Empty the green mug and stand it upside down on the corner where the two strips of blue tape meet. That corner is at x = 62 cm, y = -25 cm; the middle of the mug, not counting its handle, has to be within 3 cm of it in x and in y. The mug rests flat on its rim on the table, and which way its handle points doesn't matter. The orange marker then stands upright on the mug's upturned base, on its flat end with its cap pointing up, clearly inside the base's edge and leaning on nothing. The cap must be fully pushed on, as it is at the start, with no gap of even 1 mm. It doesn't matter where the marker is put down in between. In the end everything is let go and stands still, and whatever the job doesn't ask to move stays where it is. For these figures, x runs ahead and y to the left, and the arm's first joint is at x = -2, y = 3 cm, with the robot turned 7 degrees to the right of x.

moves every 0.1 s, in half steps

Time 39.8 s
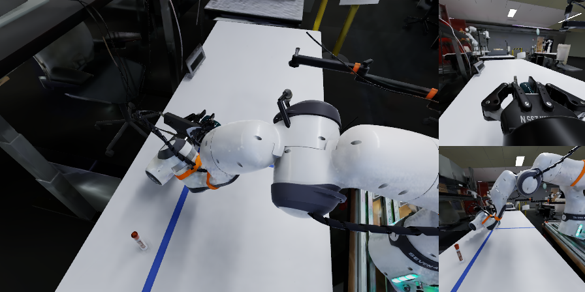C551 R490660427547502588588502452037e541587317

R498502492485498504500
R496506486468500513500
R495508481454500521500
R496506476445500527500
R505506472439500529500
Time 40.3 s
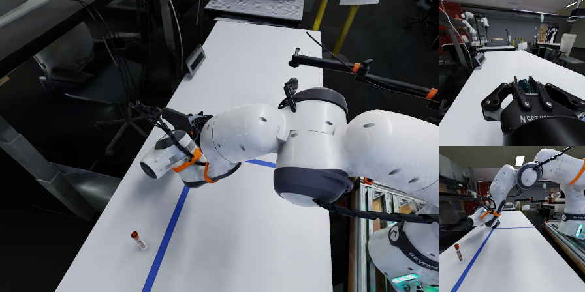C551 R487662426546520587588502453037e542579319

R512508468437500529500
R520512466437500529500
R526514464437500529500
R530516465439500529500
R529516463439500529500
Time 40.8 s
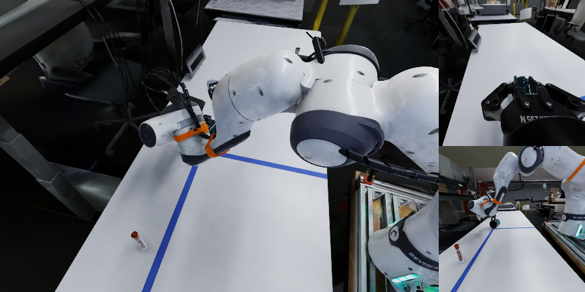C551 R487663424540554574588501452037e548562326

R529514463439500529500
R528514459439500529500
R526514460439498529500
R524512458442498530500
R522510459442498530500
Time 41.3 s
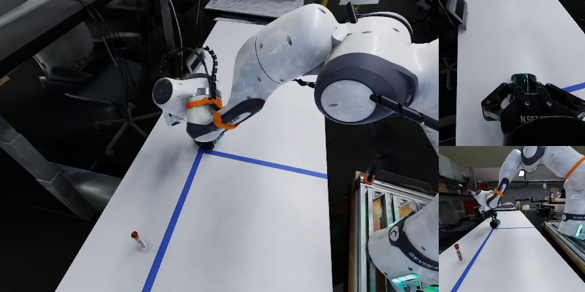C551 R489665422529581551588499452037e558551335

R522508459442498530500
R519506462444498532500
R515504465444498532500
R513504465446500531500
R510504466446500531500
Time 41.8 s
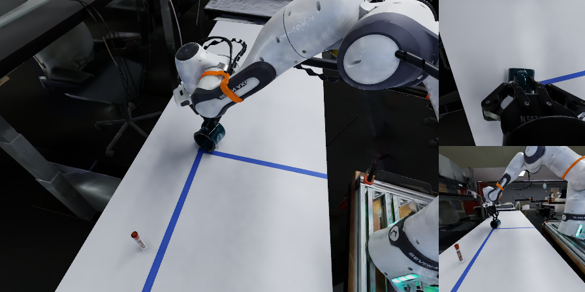C551 R492665419514597519588497452037e569546345

R506504467449500533500
R502504470448500531500
R497504474448500531500
R494508477448500529500
R487512481446500529500
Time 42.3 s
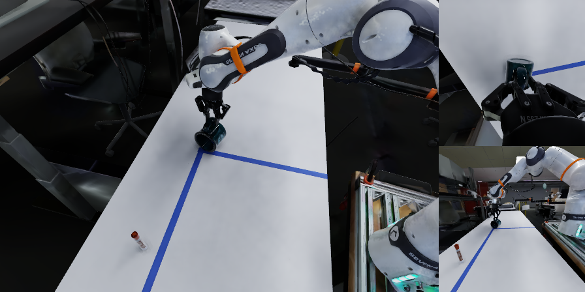C551 R493664416496599488588498453037e579547354

R481514484446500529500
R480516487461500523500
R479518491475500515500
R480518489488500509500
R481514482491500505500
